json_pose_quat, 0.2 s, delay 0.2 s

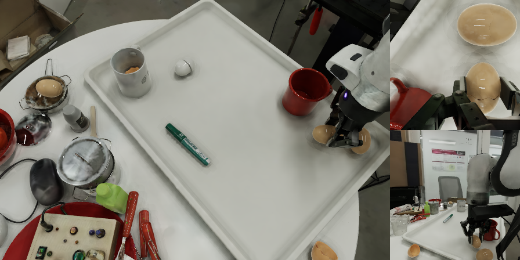R 434 146 39, 0 0 -100, 76 65 0, 44. Camera 841 148 596, -30 -34 -89, -74 67 0
{"arm": {"position": [0.434, 0.146, 0.039], "rotation": [0.000, -0.417, -0.909, 0.002], "gripper": 0.044}}

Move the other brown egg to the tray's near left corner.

{"arm": {"position": [0.436, 0.147, 0.034], "rotation": [0.001, -0.427, -0.904, 0.001], "gripper": 0.004}}
